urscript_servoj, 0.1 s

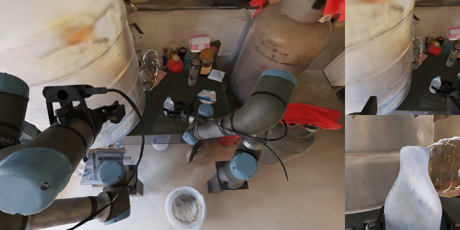R joints -36 -102 -139 -129 -89 180, 421 38 616, 60 79 -14, 79 -61 0, 63. L joints -170 -52 -76 -135 140 -79, 85 225 1171, 78 3 -62, 3 -100 -1, 88. Camera -193 40 1600, 48 -2 -87, -4 -100 0
servoj([-0.6257, -1.7819, -2.4197, -2.2463, -1.5542, 3.1445]) # right
rq_move(70) # right
servoj([-2.9685, -0.9053, -1.3200, -2.3552, 2.4365, -1.3792]) # left
rq_move(0) # left

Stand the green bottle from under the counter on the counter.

servoj([-0.6281, -1.7874, -2.4185, -2.2403, -1.5558, 3.1437]) # right
rq_move(185) # right
